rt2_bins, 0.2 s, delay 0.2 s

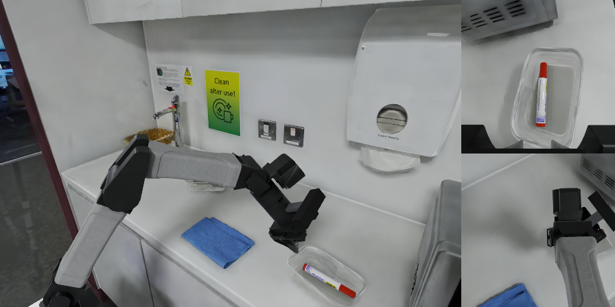R 461 -299 101, 29 -58 -76, -95 -7 -31, 35. Camera -27 -538 597, 66 63 -42, 68 -73 -2

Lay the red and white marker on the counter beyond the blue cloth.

0 133 120 119 130 132 125 148
